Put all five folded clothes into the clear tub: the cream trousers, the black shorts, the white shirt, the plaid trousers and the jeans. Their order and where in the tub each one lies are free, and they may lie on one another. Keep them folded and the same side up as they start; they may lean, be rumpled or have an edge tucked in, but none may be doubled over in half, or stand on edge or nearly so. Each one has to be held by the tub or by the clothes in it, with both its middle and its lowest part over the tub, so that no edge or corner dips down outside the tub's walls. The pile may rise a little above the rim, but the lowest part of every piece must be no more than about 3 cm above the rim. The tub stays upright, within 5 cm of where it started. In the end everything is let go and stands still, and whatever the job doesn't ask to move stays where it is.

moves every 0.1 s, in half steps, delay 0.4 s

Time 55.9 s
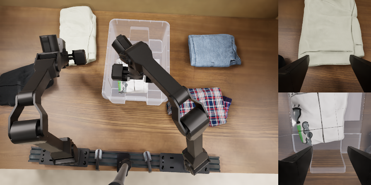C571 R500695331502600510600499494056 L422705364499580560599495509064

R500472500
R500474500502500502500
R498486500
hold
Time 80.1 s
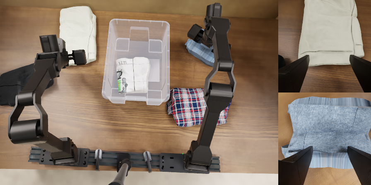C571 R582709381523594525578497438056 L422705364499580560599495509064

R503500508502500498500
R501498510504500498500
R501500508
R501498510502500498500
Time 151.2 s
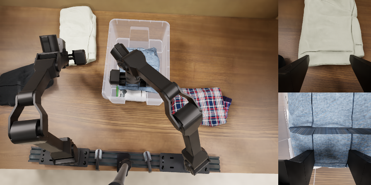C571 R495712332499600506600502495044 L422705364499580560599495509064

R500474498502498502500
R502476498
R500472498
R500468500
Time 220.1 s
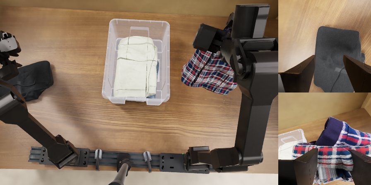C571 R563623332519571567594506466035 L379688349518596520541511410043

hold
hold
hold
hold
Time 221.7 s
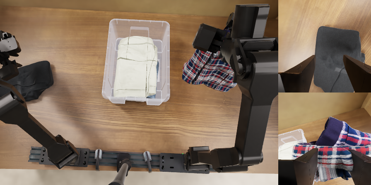C571 R563623332519571567594506466035 L379688349518596520541511410043

hold
hold
hold
hold
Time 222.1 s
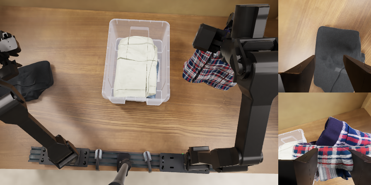C571 R563623332519571567594506466035 L379688349518596520541511410043

hold
hold
hold
hold
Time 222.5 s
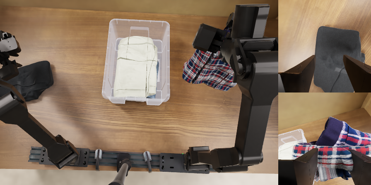C571 R563623332519571567594506466035 L379688349518596520541511410043

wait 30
R492500505502496500500
R471502520504486502500
R440506536508472505500
R407508548513458507500
R383508550515446509500
R365506545519438511500
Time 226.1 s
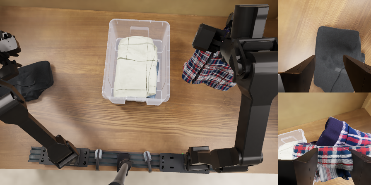C571 R562623333518571568594507468035 L379688349518596520541511410043

R354506532523434510500
R351506516525434510500
R356506500523436509500
R371504487523442509500
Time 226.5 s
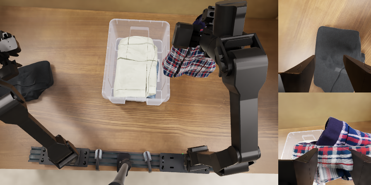C571 R542625342492565576599514499035 L379688349518596520541511410043

R392504479520452507500
R420502477517462507500
R453500483510478503500
R482500493504490502500
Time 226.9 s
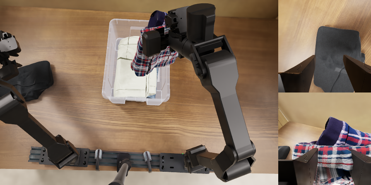C571 R513627344454551572588518544035 L379688349518596520541511410043

R496498498
hold
hold
hold
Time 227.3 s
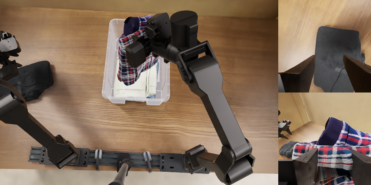C571 R498627341436542564575516564035 L379688349518596520541511410043

hold
hold
hold
hold
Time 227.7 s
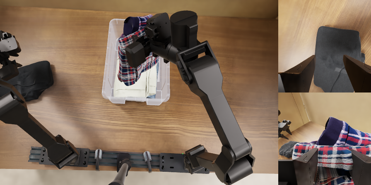C571 R499627341436542564575516564035 L379688349518596520541511410043

hold
hold
hold
hold
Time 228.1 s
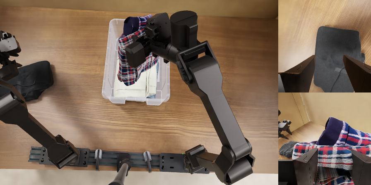C571 R499627341436542564575516564035 L379688349518596520541511410043

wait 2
R502510500494514494500
R502520500485526489500
R502524502483532485500
R502524502483532485500
R502524502481532483500
R504522500481532483500
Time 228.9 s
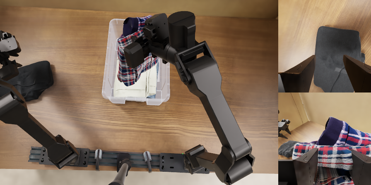C571 R499628340440545566578515561035 L379688349518596520541511410043

R504524498481532485500
R502526498481530487500
R502518500487520491500
R502514498490514495500
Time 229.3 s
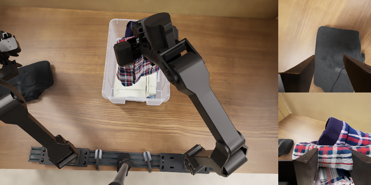C571 R499633340461560570591511541035 L379688349518596520541511410043

R502516498490514495500
R502518496488514495500
R500518496490514495500
R500510498494510496500
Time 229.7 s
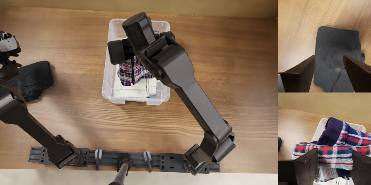C571 R499637340479570569597506524035 L379688349518596520541511410043

R500508498496506498500
R500510498496504500500
R502512498494504500500
R500510496494504500500
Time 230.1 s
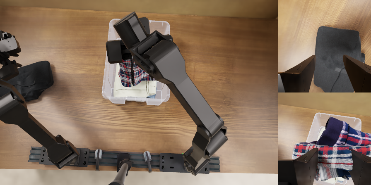C571 R499641339488575565599504514035 L379688349518596520541511410043

R500510496496504500500
R500510496496504500500
R500510498496504500500
R500508498496506500500
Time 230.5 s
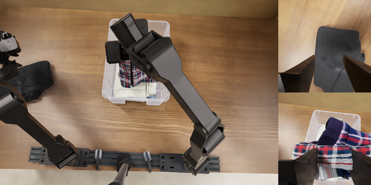C571 R499642339490577563599504511035 L379688349518596520541511410043

R500508498496504500500
R502508496496504500500
R500510498496504500500
R500512498496504500500
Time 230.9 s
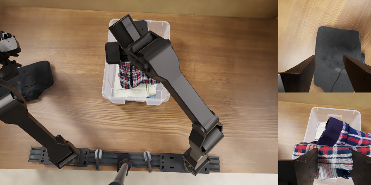C571 R499644338491579561600504509035 L379688349518596520541511410043

R500510498496504500500
R502510496
R502504498
hold
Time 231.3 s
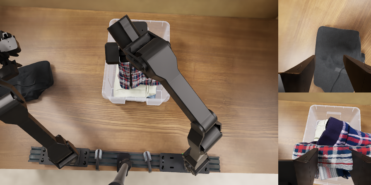C571 R499646338493580559600505506035 L379688349518596520541511410043

hold
hold
hold
R493506511
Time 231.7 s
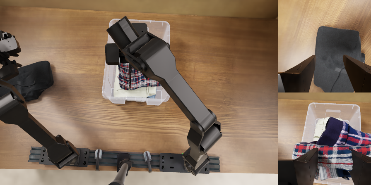C571 R499647337494581558600505504034 L379688349518596520541511410043

R489510519500502502500
R486512525
R486510523502502502500
R488508525
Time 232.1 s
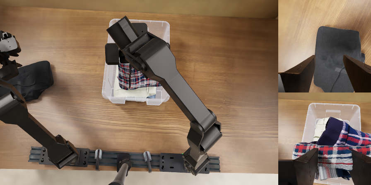C571 R499647338494581558600505504034 L379688349518596520541511410043

R488510525502502502500
R486512525502502502500
R489510521
R493510522504500502500
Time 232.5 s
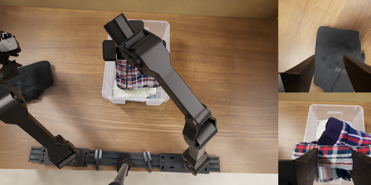C571 R496650342493581559600506503034 L379688349518596520541511410043

R498512524
R500514528502502500500
R500512528
R500512528502502498500
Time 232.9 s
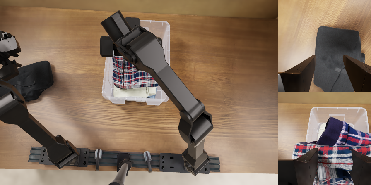C571 R493652347493580560600507502034 L379688349518596520541511410043

R500512528
R500514526504502500500
R500512524
R500514524
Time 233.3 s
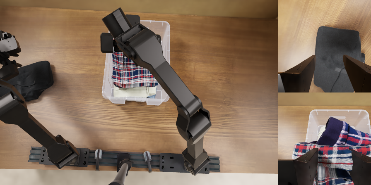C571 R493655353494579561600507501034 L379688349518596520541511410043

R502516524502500498500
R502516524
R502518524502502498500
R502518524
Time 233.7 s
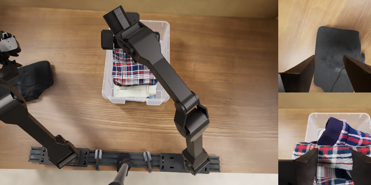C571 R493658357494578563600507500034 L379688349518596520541511410043

R504518524
R502518524502502498500
R502516524
R501518520
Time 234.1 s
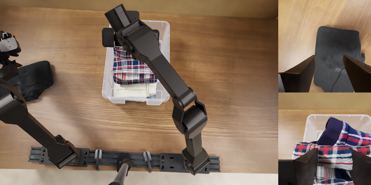C571 R493661362495577563600506500034 L379688349518596520541511410043

R503520520
R503522522500502498500
R501522522
R501522522
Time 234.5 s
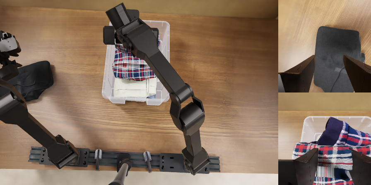C571 R494665367497577564600505499034 L379688349518596520541511410043

R501520522500500498500
R503522522
R501518518
R503520516500502498500
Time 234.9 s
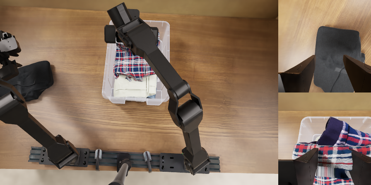C571 R494669370498577564600504498034 L379688349518596520541511410043

R501524516
R501526516498502498500
R503526516
R503526516
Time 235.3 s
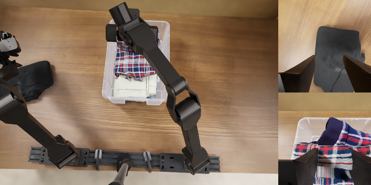C571 R495673374498577564600504498034 L379688349518596520541511410043

R503528518498502496500
R503532516
R503522510
R501526508
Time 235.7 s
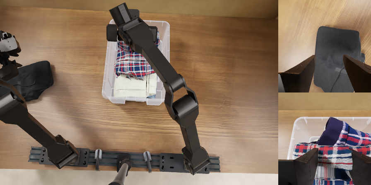C571 R495678377500577564600503497034 L379688349518596520541511410043

R503532510496500498500
R501538510494500496500
R503540508494500496500
R503540508496500496500
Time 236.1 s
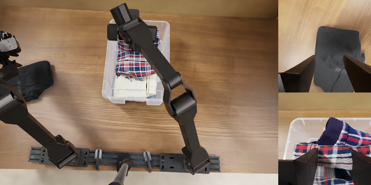C571 R495681380501577564600502496034 L379688349518596520541511410043

R502542506494500496500
R501530510
R503528510498502498500
R501528510498502496500
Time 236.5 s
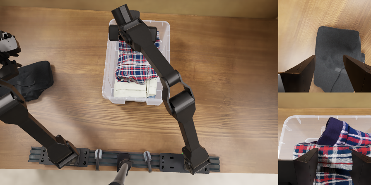C571 R496687382502578562600501496034 L379688349518596520541511410043

R503530508
R503530508498500498500
R503534510496500498500
R503534510
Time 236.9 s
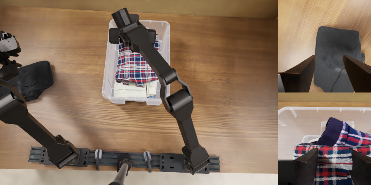C571 R496695384504580560600499495034 L379688349518596520541511410043

R503532508496500498500
R502520504496500498514
R502512500498500498509
R502508498
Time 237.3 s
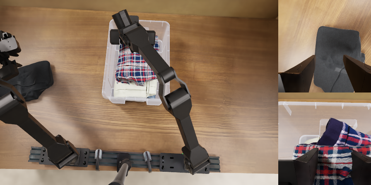C571 R496699386504580559600498495034 L379688349518596520541511410043

R500508496
R500504498
R500506498
R500506498
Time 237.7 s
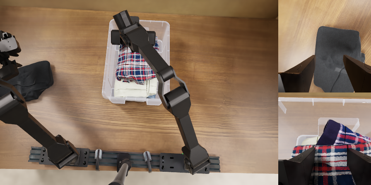C571 R497701387505581559600498495044 L379688349518596520541511410043

R500490494
R501482490
R499474488
R499468488504502502500
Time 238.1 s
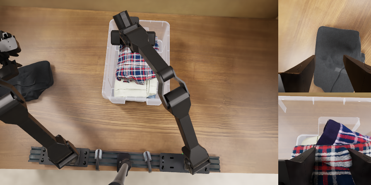C571 R497702387505581559600497495043 L379688349518596520541511410043

R499466490
R499466490
R499472492
R502470494504500504500
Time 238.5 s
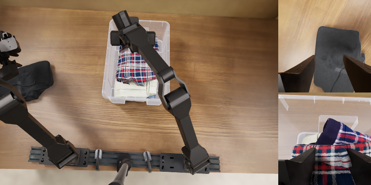C571 R496698384505581558600497495043 L379688349518596520541511410043

R500466494506500506500
R497464492508500503500
R499466492508500503500
R499466492506500504500
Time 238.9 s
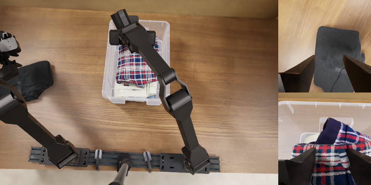C571 R496694382505581559600497495043 L379688349518596520541511410043

R497466492506500504500
R500464494506502504500
R500470494506500504500
R502480498
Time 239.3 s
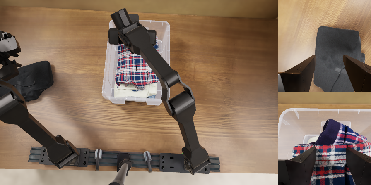C571 R496689380503579562600499495043 L379688349518596520541511410043

R500490500
R500494502
R500494500
R500494502
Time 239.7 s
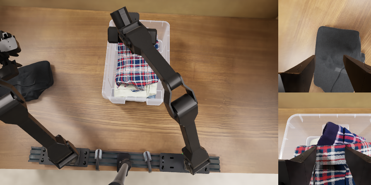C571 R496683379502577564600501495043 L379688349518596520541511410043

R500496502
R500494502
hold
hold
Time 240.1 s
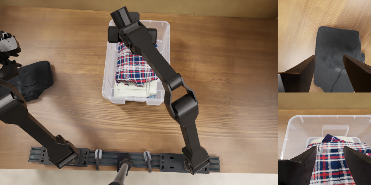C571 R496683379502576564600502495043 L379688349518596520541511410043

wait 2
R512498499
R542486497498504502500
R588476490496508504500
R627468477494510506500
R654466462494512506500
